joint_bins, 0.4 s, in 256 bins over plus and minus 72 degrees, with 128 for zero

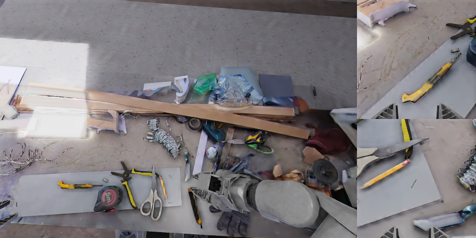R joints 9 -74 -104 -127 54 -49 33, 450 -134 94, 13 42 -90, 96 -27 1, 29. L joints 154 62 -69 -115 -42 32 -58, 380 410 154, 48 -47 -74, -70 -72 0, 38. Camera 436 -53 706, 38 -4 -92, -1 -100 4

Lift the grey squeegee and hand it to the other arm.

129 115 125 129 118 135 139 64 128 128 128 128 128 128 128 80
